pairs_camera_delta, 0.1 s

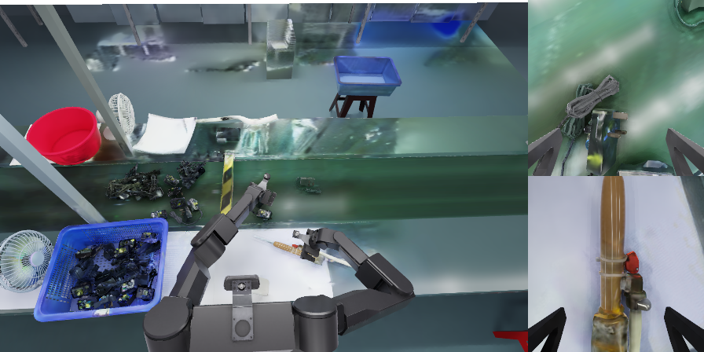R 184 328 1303, -35 45 82, 31 -77 56, 88. L 0 92 1452, 26 7 96, 87 41 -26, 94. Camera 1333, 2 -56 -83

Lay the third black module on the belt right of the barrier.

R: position x=+6 y=-16 z=-19 rotation rx=+1.3 ry=-0.1 rz=-0.2 grip=+1 | L: position x=+2 y=-31 z=-21 rotation rx=+1.6 ry=+0.7 rz=-0.6 grip=+1
